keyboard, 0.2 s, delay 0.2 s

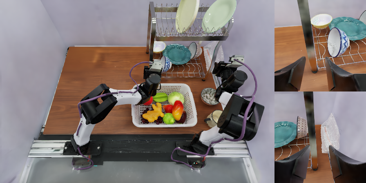R 482 644 545, 12 -2 99, 99 -6 -12, 44. L 96 694 537, 12 9 99, 99 0 -12, 43. Camera 857, 0 87 49, 100 0 0

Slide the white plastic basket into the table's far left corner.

R> d1 r1 w2 x1 L> a23 f6 s47 k8 l2 x1
